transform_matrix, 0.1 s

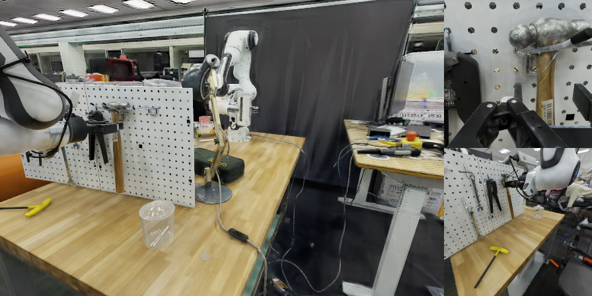R 610 188 287, 99 13 -10, 13 -99 0, 59. Camera 170 -492 444, 82 49 -30, 52 -86 1
matrix: 0.098 0.132 0.986 0.610 0.010 -0.991 0.131 0.188 0.995 -0.003 -0.099 0.287; gripper: 0.059

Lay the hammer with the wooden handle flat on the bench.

matrix: 0.121 0.134 0.984 0.618 0.021 -0.991 0.132 0.189 0.992 0.005 -0.122 0.278; gripper: 0.060
